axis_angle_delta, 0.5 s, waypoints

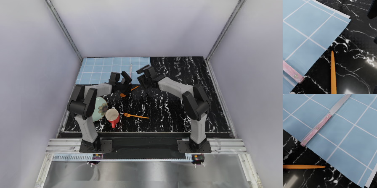R 417 -3 69, 57 41 -71, 59 -81 0, 44. L 413 122 13, 45 -61 -65, -80 -59 -1, 40. Camera -116 9 853, 51 1 -86, 0 -100 -1

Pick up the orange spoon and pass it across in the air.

right position: 0.0 0.0 0.0; rotation: -0.06 0.06 -1.00 0.1; gripper: 4.4
left position: -0.6 -0.3 -0.7; rotation: 0.36 0.83 0.42 1.3; gripper: 2.3
